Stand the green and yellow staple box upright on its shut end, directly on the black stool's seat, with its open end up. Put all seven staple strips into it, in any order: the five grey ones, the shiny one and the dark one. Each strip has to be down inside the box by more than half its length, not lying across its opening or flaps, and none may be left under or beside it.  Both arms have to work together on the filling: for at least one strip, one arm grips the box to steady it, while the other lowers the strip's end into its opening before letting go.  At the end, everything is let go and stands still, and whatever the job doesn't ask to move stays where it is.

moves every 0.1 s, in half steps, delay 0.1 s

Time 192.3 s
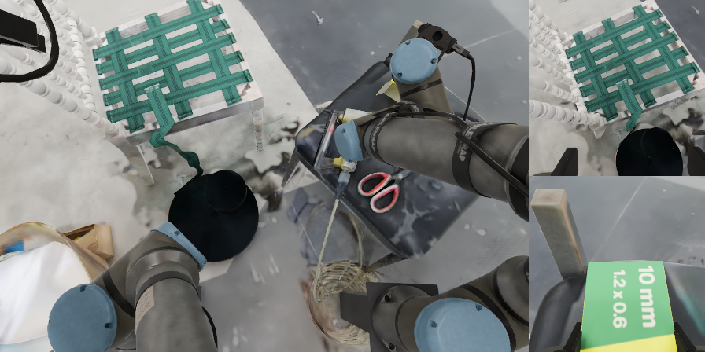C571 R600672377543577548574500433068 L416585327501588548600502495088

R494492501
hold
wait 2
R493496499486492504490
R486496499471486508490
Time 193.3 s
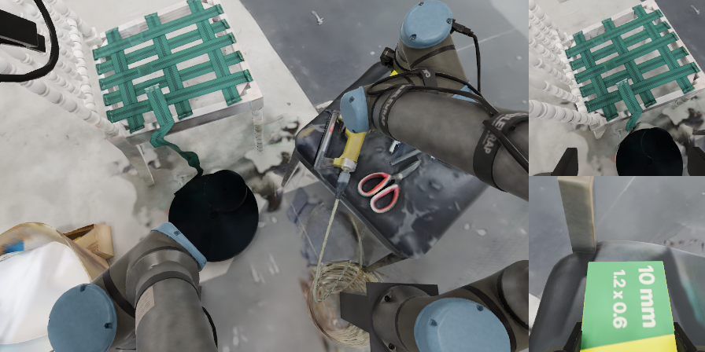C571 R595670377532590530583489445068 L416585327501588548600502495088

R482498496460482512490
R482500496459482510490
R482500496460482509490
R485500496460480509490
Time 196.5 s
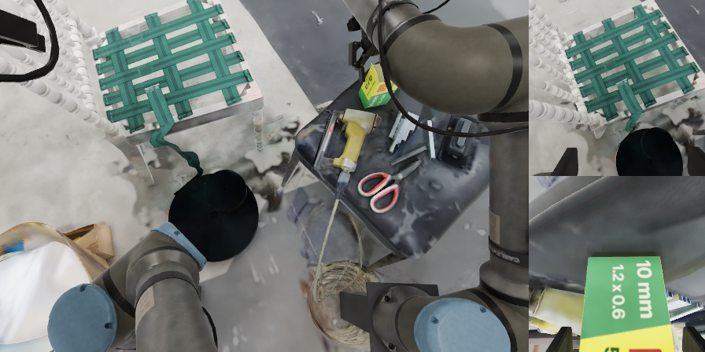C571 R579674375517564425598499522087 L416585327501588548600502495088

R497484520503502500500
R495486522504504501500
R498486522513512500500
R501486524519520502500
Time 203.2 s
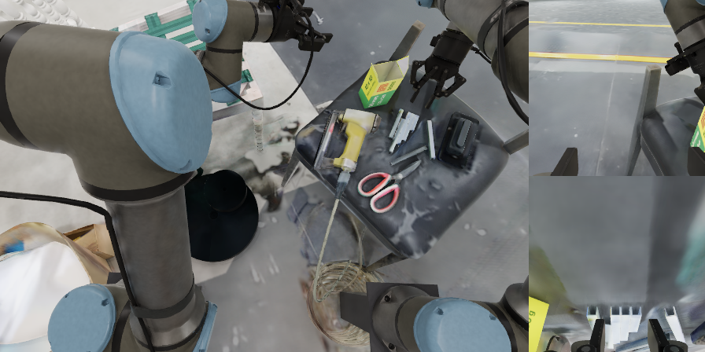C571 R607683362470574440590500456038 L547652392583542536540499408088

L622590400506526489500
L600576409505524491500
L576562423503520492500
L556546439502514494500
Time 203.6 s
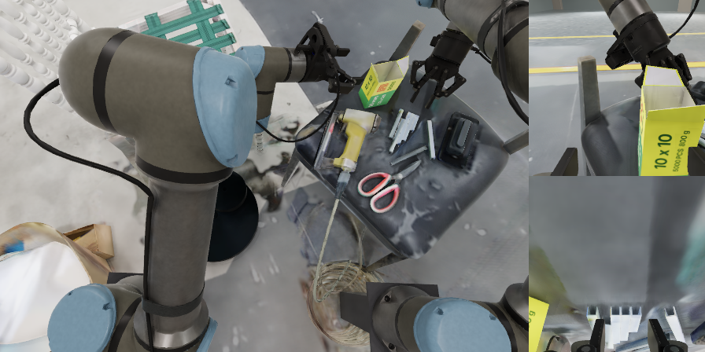C571 R607683362470574440590500456038 L566667375590536523525500403088

L533528462500508497500
L514512483
L504504495
hold
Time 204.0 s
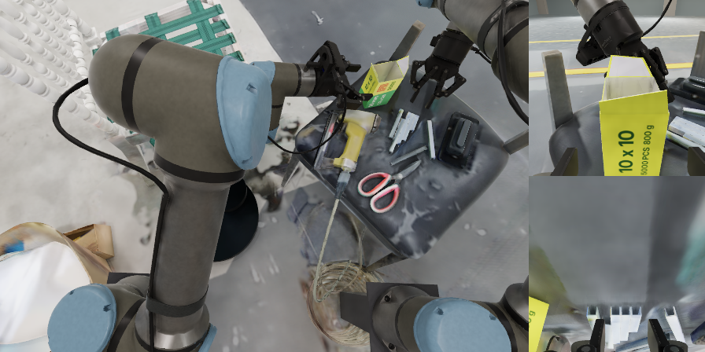C571 R607683362470574440590500456038 L570670371592535520522500402088

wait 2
R498510496 L509504502
R495520493 L518506504
R491526485497500500500 L525510504
R488524483 L523510503
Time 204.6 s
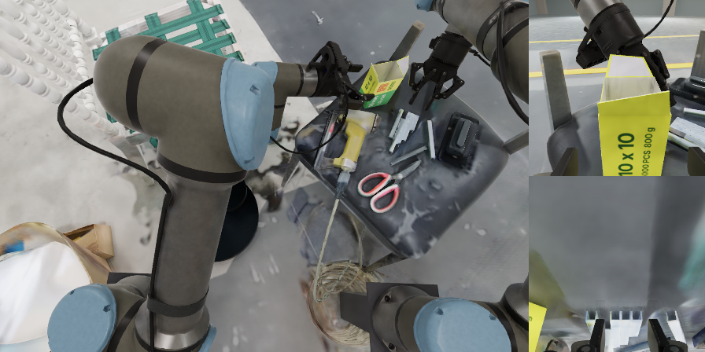C571 R607686361470574440590500456038 L573671371592535520522500402088

R487520477 L523510503
R487516477 L522508505
R489506478 L520506503
R491502483 L518506504
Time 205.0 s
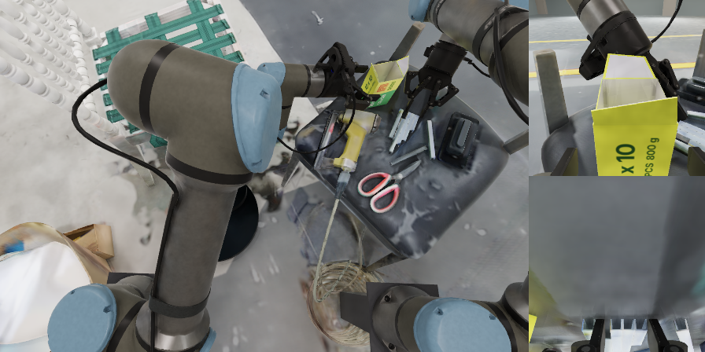C571 R604689357470573439590500456038 L577672372592535520522500402088

R495500491500500500462 L512506502500500500460
R498500496500500500462 L506504502500500500460
R500500500500500500462 L500502500500500500460
R500500500500500500474 L500500500500500500460
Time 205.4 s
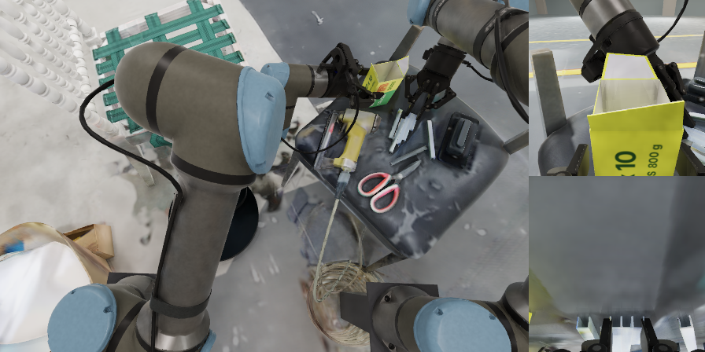C571 R604689355470573439590500456026 L578673372592534520521500402057

R500488500501500498475 L500500500500500500460
R502476501503500500475 L500500500500500500460
R507470501504500498490 L500500500500500500460
R514472501507500498490 L500500500500500500460
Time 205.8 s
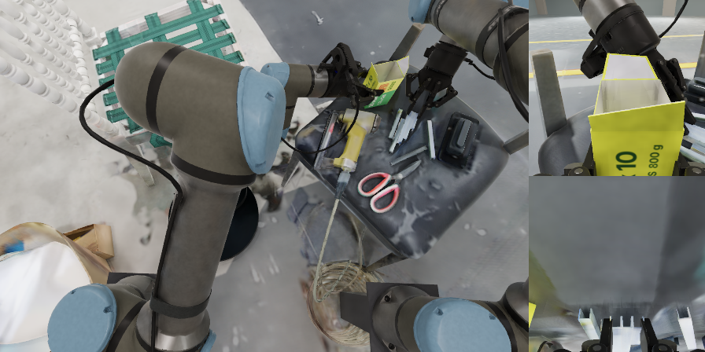C571 R604685356470574440590500456026 L578673372592534520521500402054

R520474501508500496490
R520476501509500495490
R520478501509500495490
R522478502509500495490
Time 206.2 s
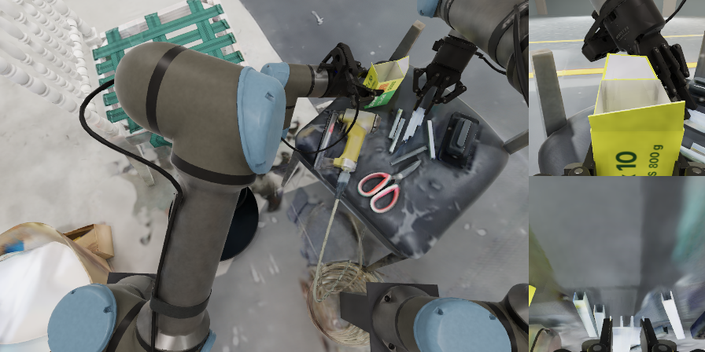C571 R607681356472578444590500456025 L578673372592534520521500402054

R516486500507500498490
R513486500505500497490
R513486500505500497490
R514484501505500497490
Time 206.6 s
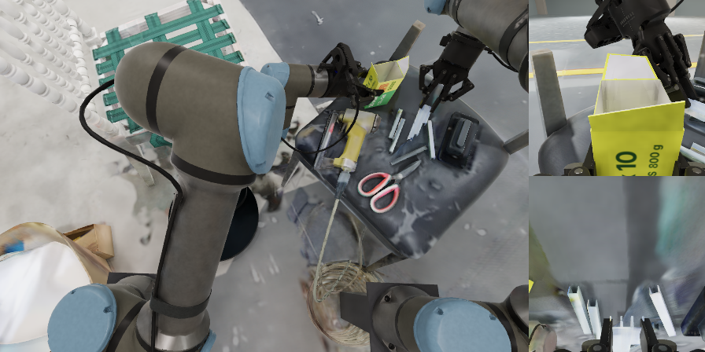C571 R610678356474581447590500456025 L578673372592534520521500402054

R514486501507500498490
R513488500507500498490
R513488500505500497490
R510490500
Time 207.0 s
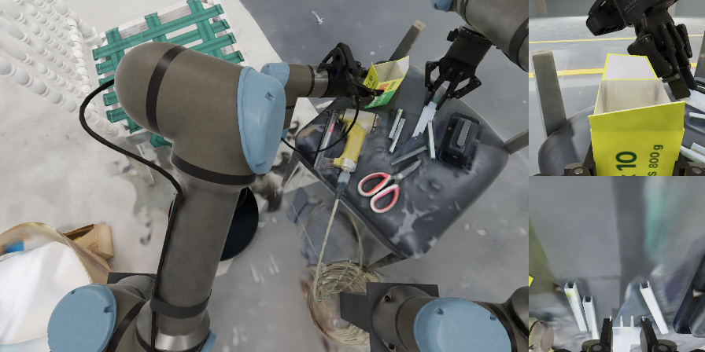C571 R612676356475583450590500456025 L578673372592534520521500402054

R510490500504500498490
R510490500
R510490500504500498490
R507494501502500497490
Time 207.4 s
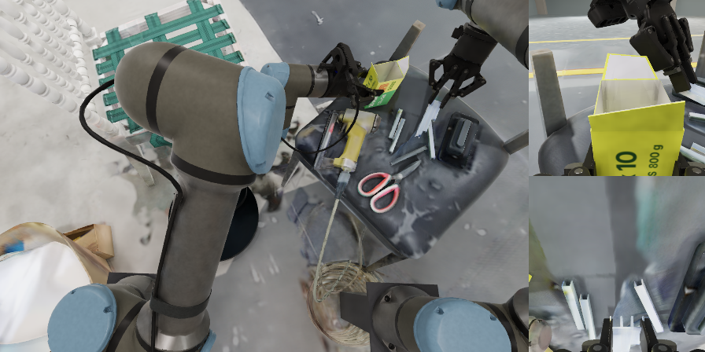C571 R613674356476584452590500456025 L578673372592534520521500402054

R507492501
R507494501503500500490
R504496501
R504494501503500500490
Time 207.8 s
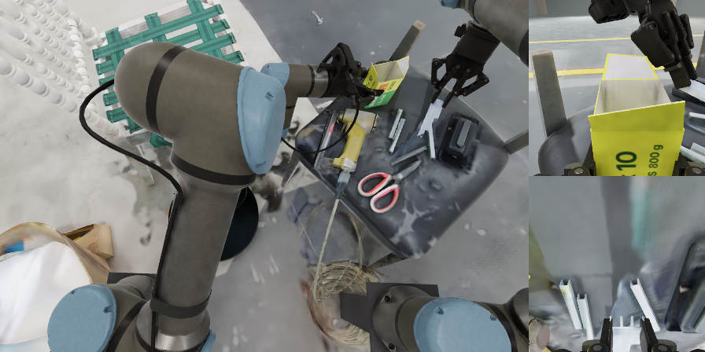C571 R614673356477585453590500456025 L578673372592534520521500402054

R504496501
R506494499
R506496499501500498490
R506496499
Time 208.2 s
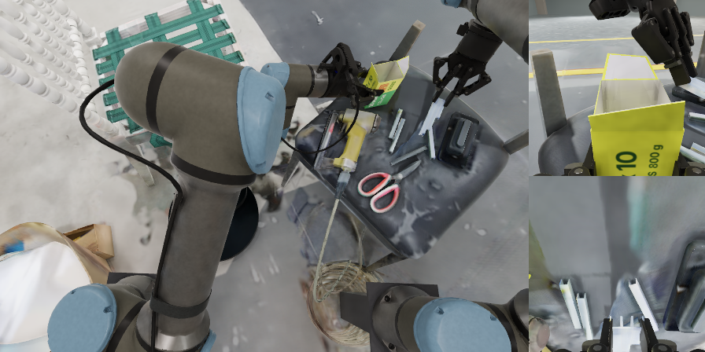C571 R615672356477586454590500456025 L578673372592534520521500402054

R506496502504500498490
R504496501
R506496499
R506496499
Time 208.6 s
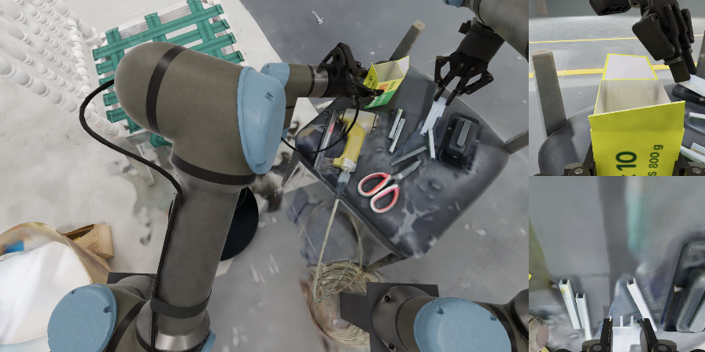C571 R615671357478587456590500456025 L578673372592534520521500402054

R506496499501500498490
R506494499
R504496501
hold
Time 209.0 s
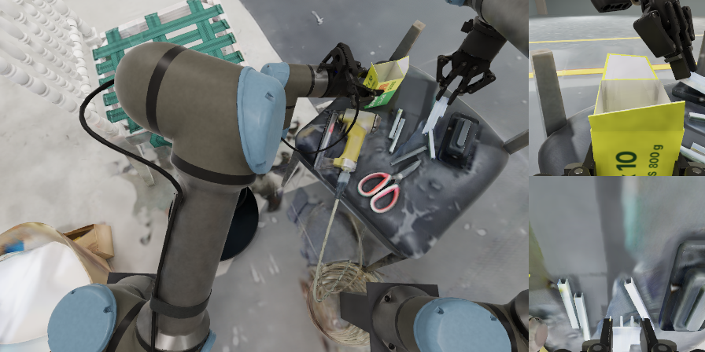C571 R616671357479587456590500456025 L578673372592534520521500402054

hold
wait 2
R488480516508488499490
R451428556531460496490
R400356600558426495490
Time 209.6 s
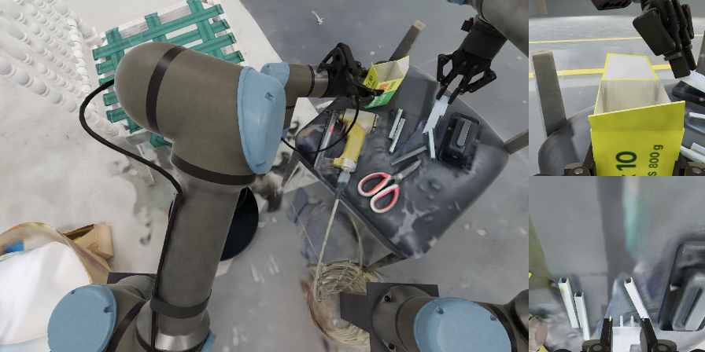C571 R614667360483590460593502463025 L578673372592534520521500402054

R362300616572404493490
R356294598569408491490
R390342561549434493490
R445422528525470497490
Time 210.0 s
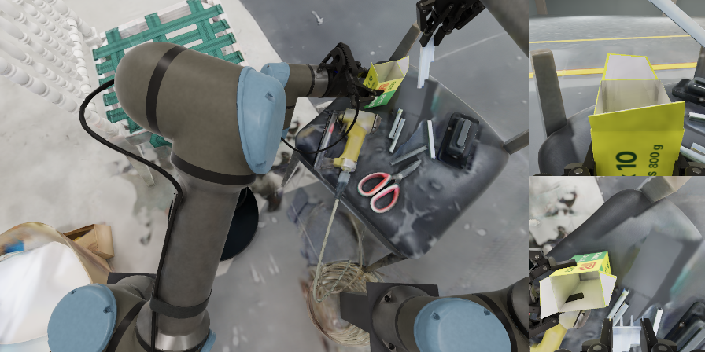C571 R590633378500600496598501519025 L578673372592534520521500402054

R487480507506492499490
hold
hold
hold
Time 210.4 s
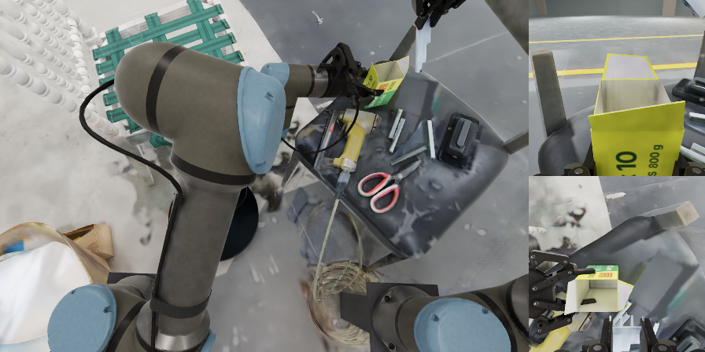C571 R589630378501600498598500522025 L578673372592534520521500402054

hold
R489502501510500503490
R478504503519500505490
R469506504526500506490
R469504504526500506490
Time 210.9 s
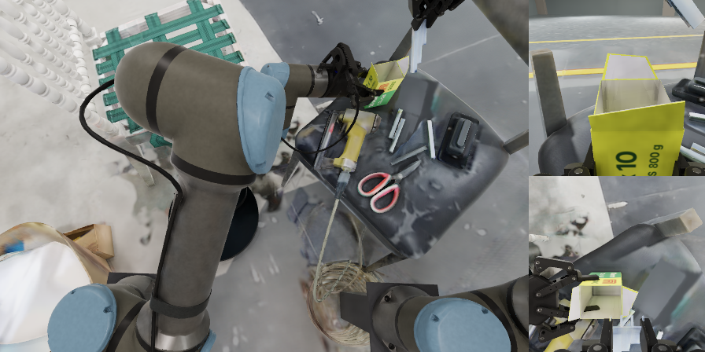C571 R585631379498600507598500522025 L578673372592534520521500402054

R469506504528500507490
R472506503528500507490
R472512503528500507490
R475514503529500505490
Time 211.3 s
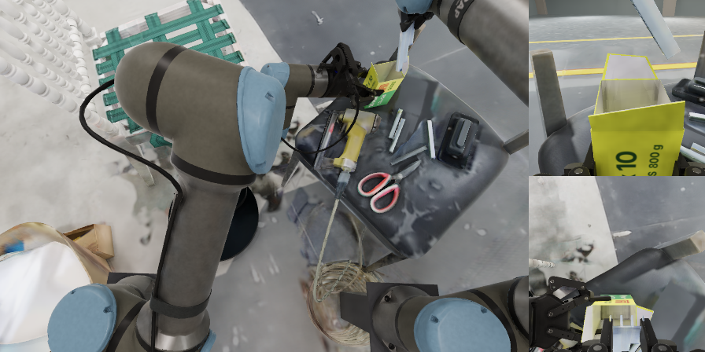C571 R580633380494597525598500522025 L578673372592534520521500402054

R484520500529500505490
R491522498528500507490
R499526494522500505490
R499526492516500505490
